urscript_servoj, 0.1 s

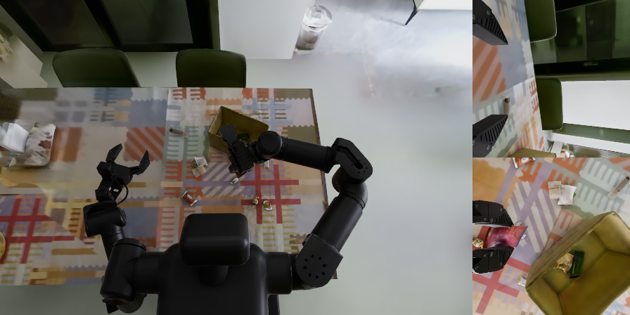R joints -85 -42 89 -114 -158 39 -79, 377 -79 165, 13 4 -99, 41 -91 2, 31. L joints 16 12 28 -123 11 29 -36, 483 349 151, 93 -25 -27, -26 -97 -2, 108. Camera 30 -44 1237, 34 -2 -94, -2 -100 1
servoj([-1.4875, -0.7352, 1.5472, -1.9847, -2.7591, 0.6863, -1.3728]) # right
rq_move(182) # right
servoj([0.2875, 0.2103, 0.4945, -2.1504, 0.1839, 0.5144, -0.6262]) # left
rq_move(0) # left

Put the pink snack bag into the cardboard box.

servoj([-1.5898, -0.7453, 1.5580, -1.8645, -2.7286, 0.7227, -1.2908]) # right
rq_move(193) # right
